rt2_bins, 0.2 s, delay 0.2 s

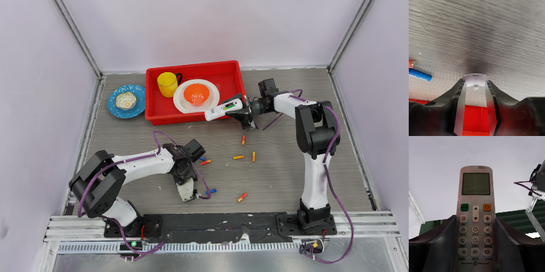R 388 -42 175, -17 98 -10, -99 -17 1, 47. L 224 139 26, 19 0 -98, -34 94 -6, 26. Camera -176 18 947, 50 3 -86, -1 -100 -4

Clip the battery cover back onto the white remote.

0 128 128 128 128 128 128 151 129 129 130 118 147 145 208
